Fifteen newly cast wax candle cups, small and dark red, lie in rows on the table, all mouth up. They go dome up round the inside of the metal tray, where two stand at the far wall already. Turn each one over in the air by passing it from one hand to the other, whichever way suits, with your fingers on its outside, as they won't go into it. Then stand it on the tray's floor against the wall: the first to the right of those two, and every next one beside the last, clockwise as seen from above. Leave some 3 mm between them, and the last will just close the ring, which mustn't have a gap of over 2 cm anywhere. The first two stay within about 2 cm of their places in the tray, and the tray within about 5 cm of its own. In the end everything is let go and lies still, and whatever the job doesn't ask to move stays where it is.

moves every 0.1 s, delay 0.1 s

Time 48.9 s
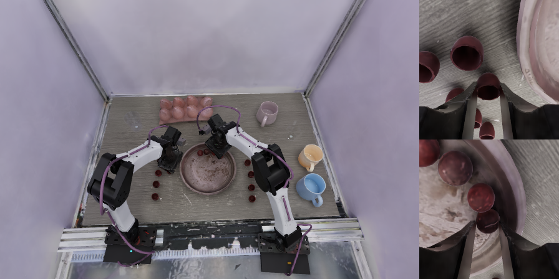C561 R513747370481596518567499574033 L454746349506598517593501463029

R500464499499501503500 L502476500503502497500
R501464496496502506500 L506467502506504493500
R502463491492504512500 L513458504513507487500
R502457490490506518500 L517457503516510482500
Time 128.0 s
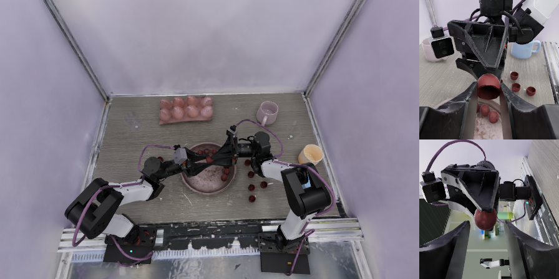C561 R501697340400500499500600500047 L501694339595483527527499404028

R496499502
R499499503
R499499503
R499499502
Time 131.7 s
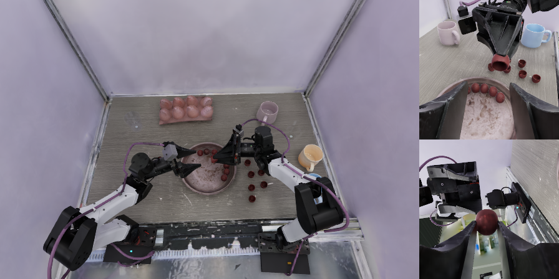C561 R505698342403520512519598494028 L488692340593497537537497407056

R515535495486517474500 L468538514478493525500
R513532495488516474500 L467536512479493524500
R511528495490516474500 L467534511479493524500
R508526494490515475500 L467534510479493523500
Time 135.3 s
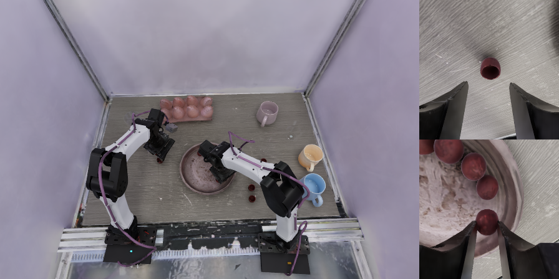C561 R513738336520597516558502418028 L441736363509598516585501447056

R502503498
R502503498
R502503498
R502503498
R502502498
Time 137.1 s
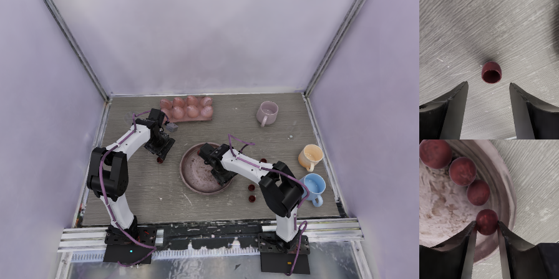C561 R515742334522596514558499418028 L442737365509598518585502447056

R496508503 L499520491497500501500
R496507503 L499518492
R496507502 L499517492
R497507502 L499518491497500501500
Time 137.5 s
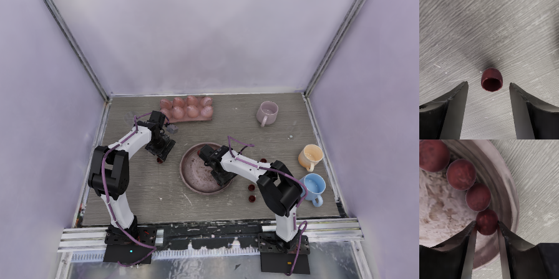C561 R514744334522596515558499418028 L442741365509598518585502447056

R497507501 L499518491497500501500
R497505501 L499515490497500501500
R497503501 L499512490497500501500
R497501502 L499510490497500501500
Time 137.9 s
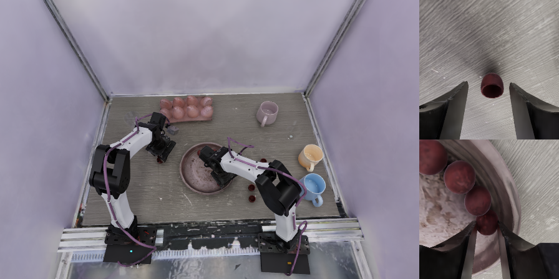C561 R514746334522596515558499418028 L442743365509598518585502447056

R497500501 L499509490497500501500
R498500501 L499509489497500501500
R498500501 L499508490497500501500
R498500501 L499505494
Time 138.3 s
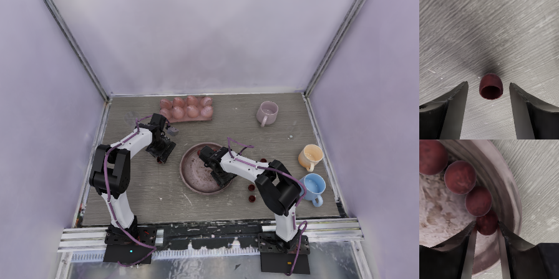C561 R514746334522596515558500418028 L442745364509598517585501447056

L500501498
hold
hold
R499499500500500500514 L499500499500500500468
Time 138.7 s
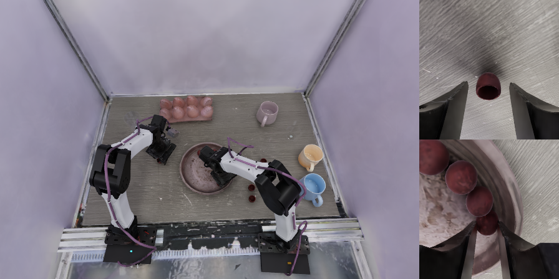C561 R514747334521596515558500418028 L442746363509598516585501447056

R499499500500500500505 L499500500500500500468
L499500500500500500478
R499499500500500500495 L500499500500500500495
L500499500500500500495
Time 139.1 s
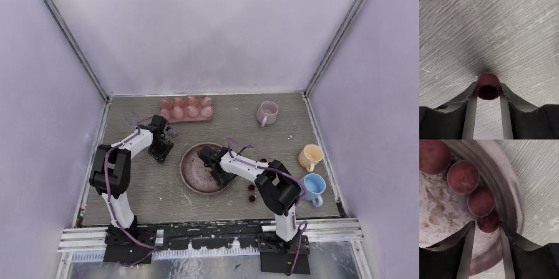C561 R514747334521597516558501418034 L442746363509598516585501447029

L500499500500500500495
L500499500500500500505
R498495501
R498491502
R498480502 L500492500
R500470501 L500486500
R501468499501498503500 L503476499502501497500
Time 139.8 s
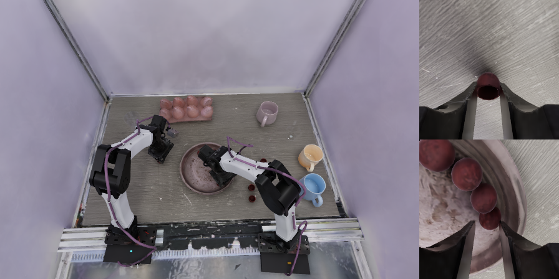C561 R513745335521597516558501418034 L442746363509598516585501447029

R502468498502496506500 L506466497504502494500
R503467498505492513500 L514457496509505488500
R503466500507488519500 L520450496514507483500
R503468500508486522500 L525453491515509480500
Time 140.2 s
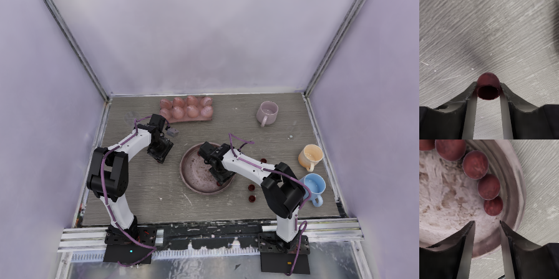C561 R512738334516597518561505421034 L443740361513598518584498447029

R499469507510485525500 L528460489515511479500
R495471510511484527500 L531466490515512478500
R493472510511482527500 L533467491516513478500
R492470510512482528500 L536466491518513477500
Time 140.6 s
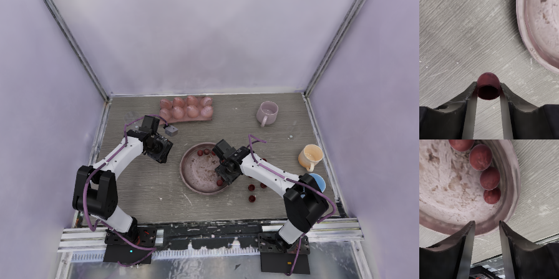C561 R515731334494597524567522429034 L449730356531591528580491441029

R491468512513481529500 L537464492519513477500
R490467511514481529500 L538463493520513476500
R490466511515481529500 L538463494520513476500
R489464510515481529500 L539463494519512476500
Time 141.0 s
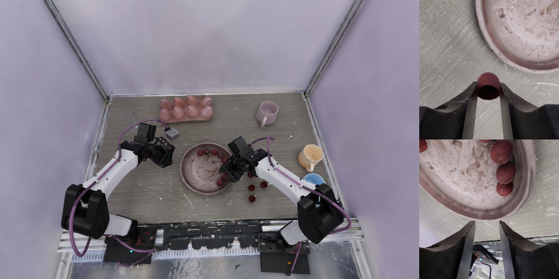C561 R516726336469591527568541439034 L458723352550579536572486432029

R489463509516480530500 L539462493519512475500
R490461509516480530500 L540461493519511475500
R491460508517480530500 L540460492519511475500
R490459507518480530500 L540459492520511475500
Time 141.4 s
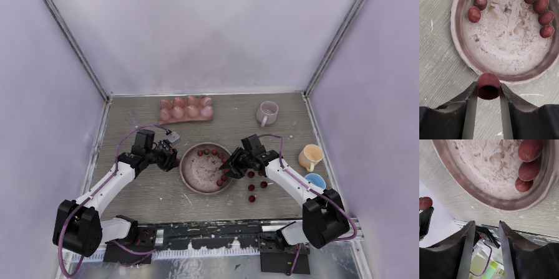C561 R515721339446579528563560451034 L467718348567562541563483424029

R490458505518479531500 L540457492520511474500
R491457504519479531500 L539457492520511474500
R492456504519479531500 L538456492520511474500
R492459503518480530500 L539454492521511474500
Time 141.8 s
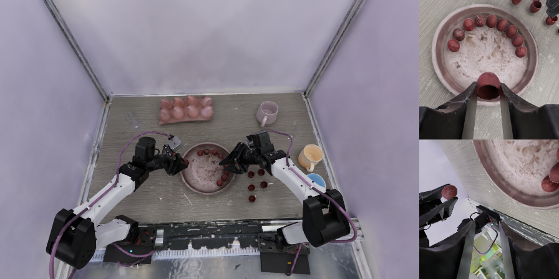C561 R513713341425561526552578465034 L477712344580543542552483417029

R491463502517479530500 L538453491522510474500
R491465500517480529500 L537452491522510474500
R491467499516481528500 L534454493521509475500
R494469497514484524500 L527460496518507479500
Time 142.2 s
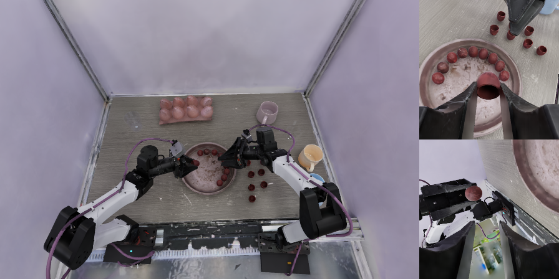C561 R510706343410539519535591479034 L488706340590520538541486410029

R494471496513486522500 L522465497516506481500
R496474495512487520500 L518467497515505482500
R497478495511488518500 L516469497514505483500
R497481494510489516500 L514473497513504485500
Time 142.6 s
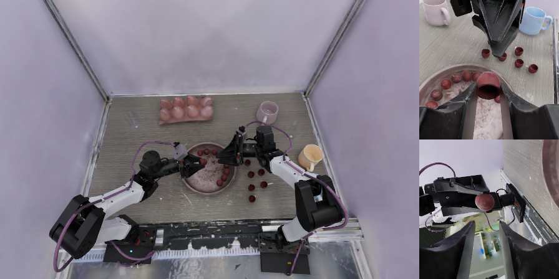C561 R507702344403521512520597488034 L495701340594504534534490407029

R499482493509491513500 L509475497512503488500
R499484492509491511500 L508476497511503489500
R499485491509491511500 L508478498510503489500
R498487491509491510500 L509482498509503490500
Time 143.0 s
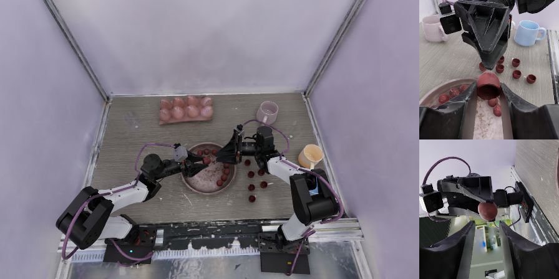C561 R506699345401511508510599492034 L498698339595494531531494405029

R498490489508491510500 L510484498509503490500
R499490488508492508500 L506483498508502491500
R500489488507493506500 L503483498508501493500
R502490489507495504500 L501483498506501494500
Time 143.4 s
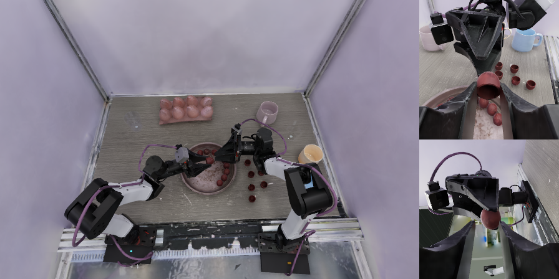C561 R505699345400504505503600495034 L500698339595488529528495404029

R502492490506495503500 L500485498506501495500
R502494490505496502500 L500488499505501496500
R502495491504496502500 L500489499504500497500
R501497494503498501500 L500492499503500498500
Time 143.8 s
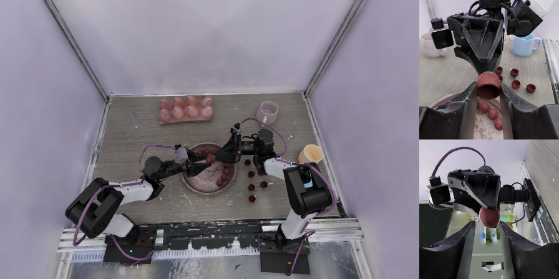C561 R505697344400501502501600498034 L501695339595484528528498404029

R501497497 L500495500
R500498499 L500496500
L500497500
L500498500
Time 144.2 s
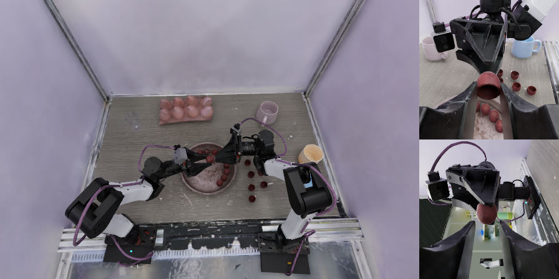C561 R505697342400500500500600500034 L501694339595483527527499404029

hold
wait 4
R496499499500500500514
R492500498500500499514
R490501497500499499511
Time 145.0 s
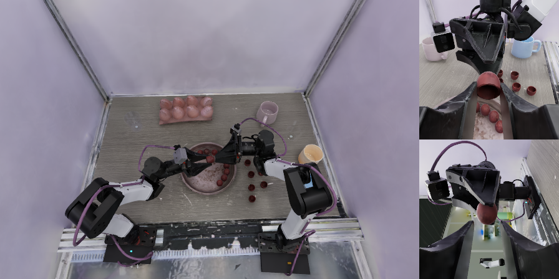C561 R505697342400500500500600500042 L501694339595483527527499404029

R492501499
R493501501
R493501503
R491500503
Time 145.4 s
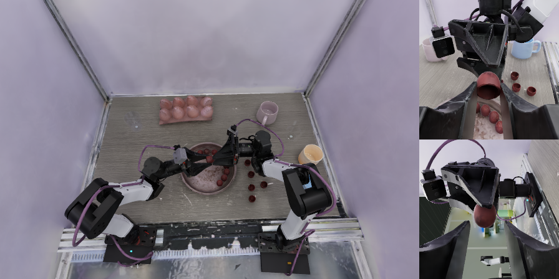C561 R502697340400501497501600499047 L501694339595482527527500404029

R490500502
R493500504
R496500505
R499500506
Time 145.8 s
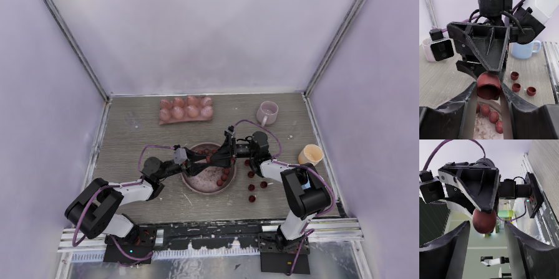C561 R500697339400501497501600499047 L501694339595482527527499404029

R499500506
R499500505
R500500505
R500499504
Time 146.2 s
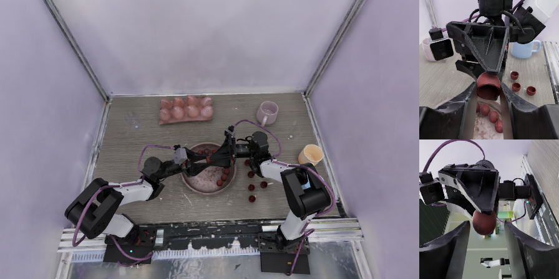C561 R500697340400501498501600499047 L501694339595483527527499404029

R500499503
R500498503
R500498502
R500498502
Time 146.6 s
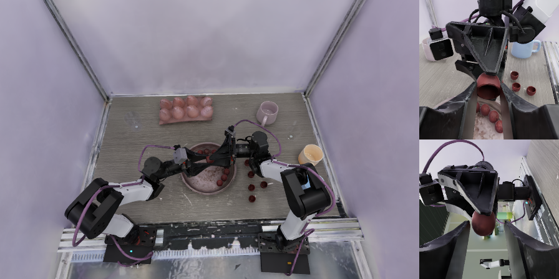C561 R500697340400501499501600500047 L501694339595483527527499404029

hold
R500500501500500500476
R500500501500500500476
R500501500500500500482
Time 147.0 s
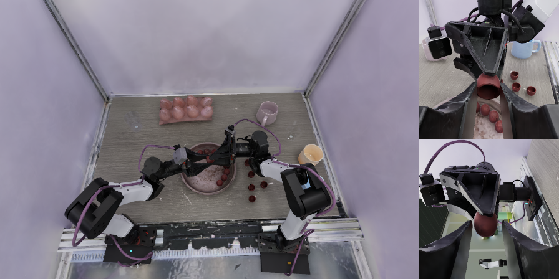C561 R499697340400501499501600500035 L501694339595483527527499404029

R500501500500500500494
R500501500500500500494
R500501500500500500494
R500501500500500500504
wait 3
R501501500 L499499500500500499517
R502501501 L498499500500500499517
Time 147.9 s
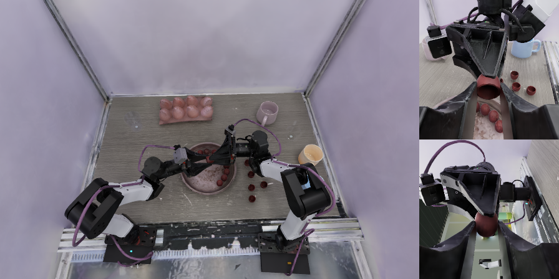C561 R499697340400501499501600500029 L501694339595483527527499404031

R506501501502498498500 L492499499500500499514
R509502501504496497500 L487499498
R513506500510492493500 L479500495
R518508498514488491500 L472502492
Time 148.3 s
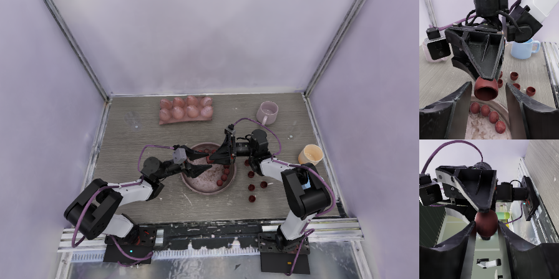C561 R500697341400503498503600503029 L500693338595482527527500404046

R518513493517484489500 L474506493495501500500
R516517485518481488500 L479507495492502500500
R514524477517479487500 L482509498484503500500
R512530473517477486500 L481512501478504499500
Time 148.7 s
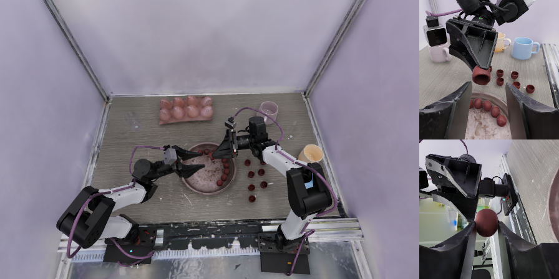C561 R502698345401513492511597523029 L493691338594480527528499404046

R511536471517475484500 L480513503473504499500
R509538468517474483500 L480515505469504499500
R508537466519474482500 L482515505468505498500
R505533464519474482500 L483514506467505498500
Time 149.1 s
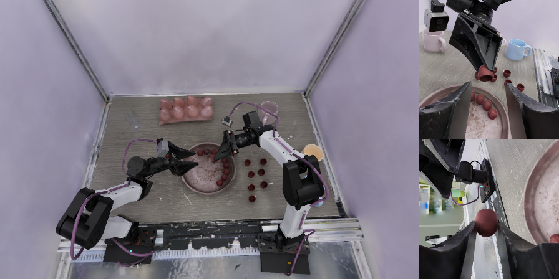C561 R504705345406528481517588543029 L487691340594482529526480405046

R504530465517476483500 L484513508467505498500
R503527471516479484500 L485511510467505497500
R503526479516481485500 L485509512467505497500
R501525483516482486500 L485510513467505497500
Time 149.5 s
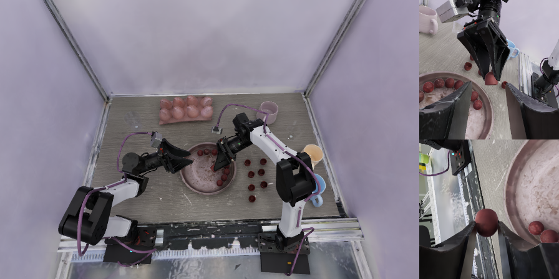C561 R504713338417548470518573566029 L481693342594486531522455413046

R500525485515482486500 L485509513468505497500
R500525487515483486500 L485509512468505497500
R500524488516483486500 L484509512467505497500
R500525488516484485500 L484509512467505497500
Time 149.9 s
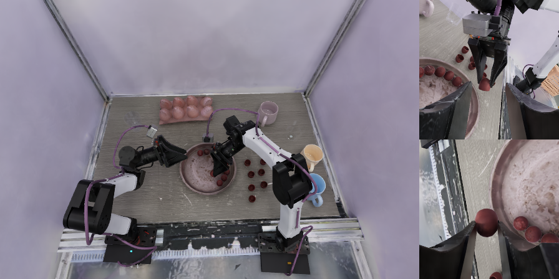C561 R503720335430564467512556582029 L477693346594490531517434427046

R499524489517484486500 L484509513467505497500
R499524490518484486500 L484509513467505497500
R501525491518484486500 L484510513466505497500
R502525490519484486500 L484510513466504497500
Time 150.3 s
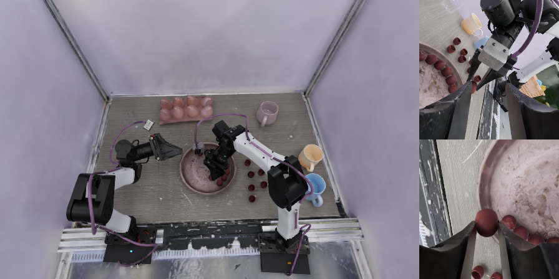C561 R501726333445578470504538593029 L472694350595493530511416446046

R503523491519484487500 L484510513467504497500
R503519493518486488500 L485510512469504497500
R504511496515489491500 L488509510474503497500
R504507498514490492500 L489509508476503497500
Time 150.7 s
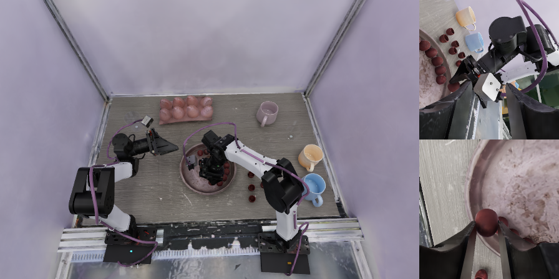C561 R501734331460589477491521597029 L468695354596497529506405468046

R505506497513491493500 L491508507477503498500
R504507495512491493500 L490507508478502498500
R504505493509492494500 L491507508481502498500
R504504494509492494500 L491508508481501498500
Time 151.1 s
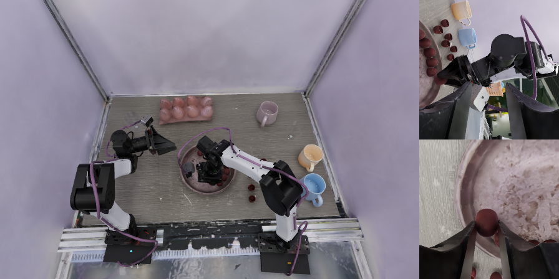C561 R501737332468594486483509598029 L466695356596499527503401483046

R505505495510492494500 L491509508480502498500
R506505494509493495500 L492508508482501499500
R505502494506495496500 L493507506486501499500
R504498495503498498500 L495508504489500499500
